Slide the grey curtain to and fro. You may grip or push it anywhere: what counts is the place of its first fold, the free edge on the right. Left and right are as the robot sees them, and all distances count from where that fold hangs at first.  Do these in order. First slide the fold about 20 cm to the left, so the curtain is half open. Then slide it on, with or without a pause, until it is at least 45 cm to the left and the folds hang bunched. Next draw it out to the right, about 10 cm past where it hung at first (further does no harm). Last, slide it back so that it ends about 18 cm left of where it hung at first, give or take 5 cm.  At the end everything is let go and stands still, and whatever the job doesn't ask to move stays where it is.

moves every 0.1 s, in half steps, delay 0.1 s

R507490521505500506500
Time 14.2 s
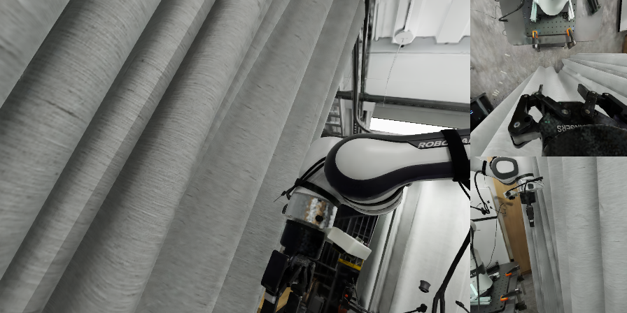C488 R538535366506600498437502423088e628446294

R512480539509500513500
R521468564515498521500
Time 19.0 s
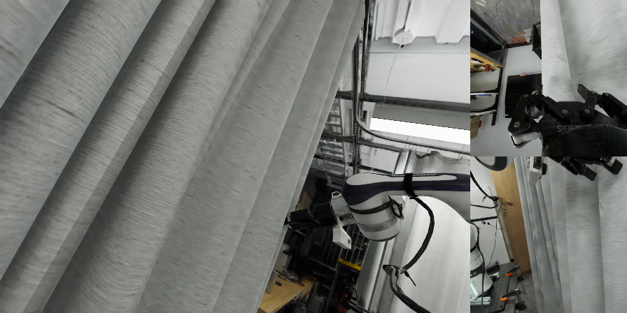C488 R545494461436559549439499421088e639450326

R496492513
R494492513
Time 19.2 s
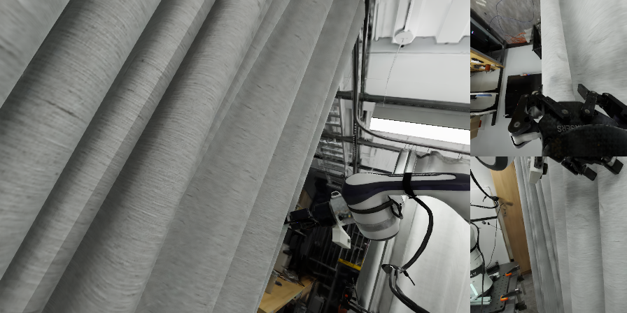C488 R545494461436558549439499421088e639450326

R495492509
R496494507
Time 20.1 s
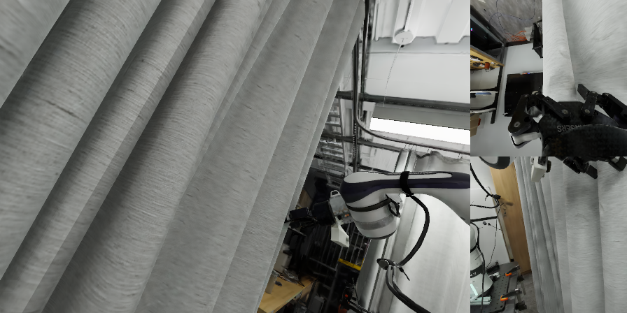C488 R544493463435558550439500421087e638450328

R501500498499500502460
R499500498500498500460
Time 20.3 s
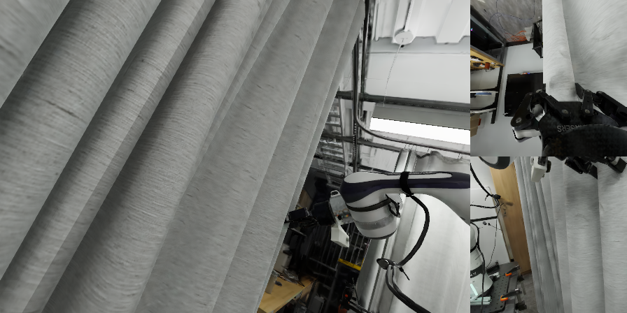C488 R544493463435558550439500421064e638450328

R499500498500498500460
R499500498500498500460
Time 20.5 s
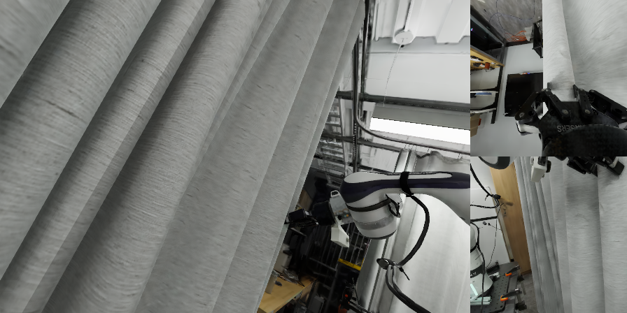C488 R544493463435558550439500421043e638450328

R501500498500500500460
R501500498500500500467
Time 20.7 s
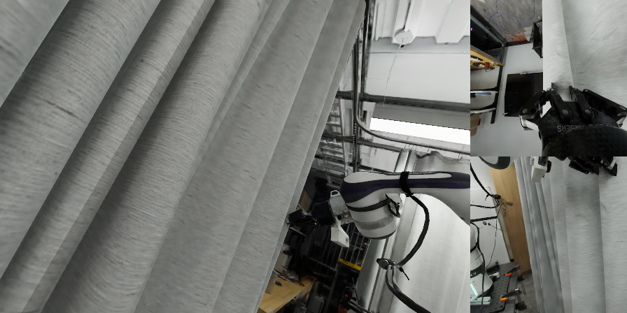C488 R544493463435558550439500421023e638450328

R501500498500500500478
R501500498500500500488
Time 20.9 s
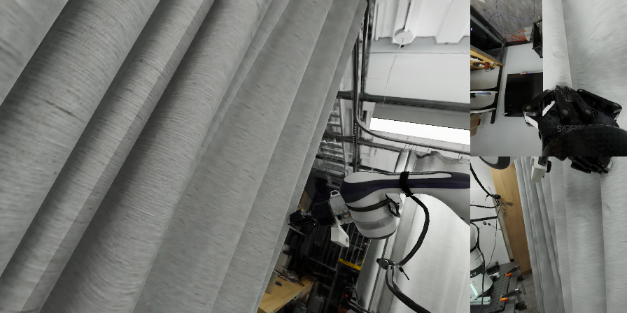C488 R544493463435558550439500420006e638450328

R501500498500500500495
R501500498500500500495
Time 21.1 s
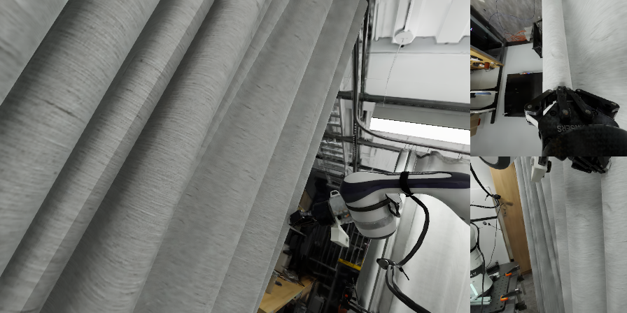C488 R544493463435558550439500420005e638450328

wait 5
R490500476
R479500457
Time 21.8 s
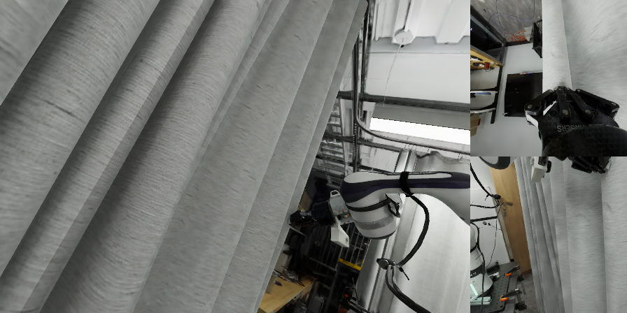C488 R544493463435557550439500420004e638450327

R466500430
R456500413
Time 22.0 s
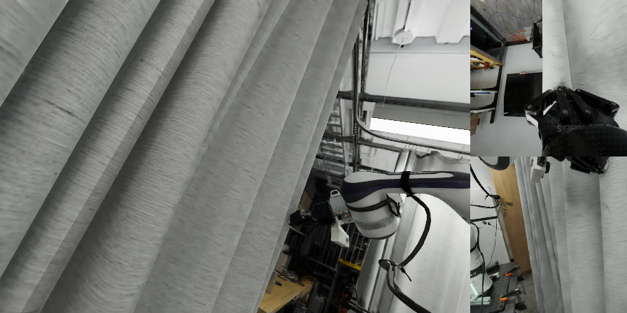C488 R543493460435557550440501420004e638449326

R453500403
R464500423
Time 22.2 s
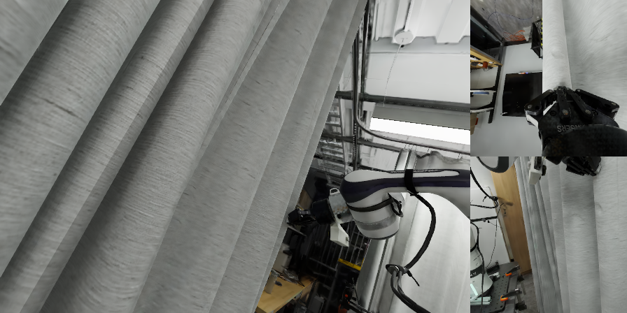C488 R539493453435557550440501420004e639449322

R466500424
R465500419
